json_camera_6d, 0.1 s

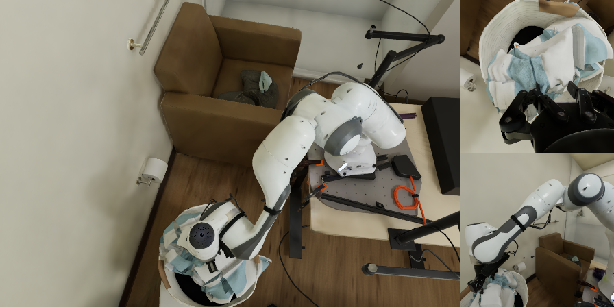R -79 374 1082, 0 46 89, 36 83 -42, 64. Camera 1191, 0 -46 -89
{"arm": {"position": [-0.079, 0.374, 1.082], "rotation": [0.933, -0.319, 0.168, 0.360, 0.831, -0.424], "gripper": 0.064}}

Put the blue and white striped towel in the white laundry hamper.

{"arm": {"position": [-0.077, 0.370, 1.083], "rotation": [0.935, -0.316, 0.164, 0.356, 0.834, -0.421], "gripper": 0.025}}
